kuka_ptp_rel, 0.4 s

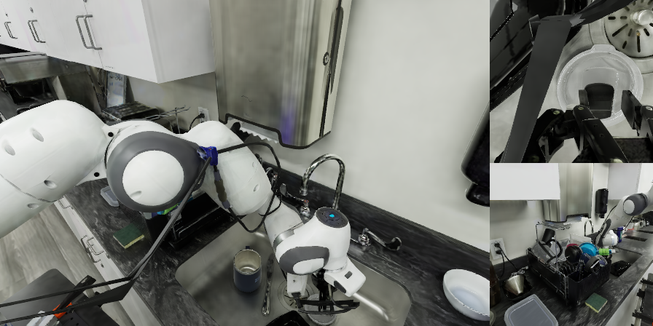R joints -27 66 -12 -85 18 153 18, 548 -422 -114, 4 -7 -100, 92 39 1, 39. Camera 77 -467 618, 73 47 -50, 53 -85 -3

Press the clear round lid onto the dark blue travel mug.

PTP_REL {A1 0.03, A2 0.52, A3 0.04, A4 0.08, A5 -0.04, A6 0.30, A7 -0.10}
GRIP(39.3)
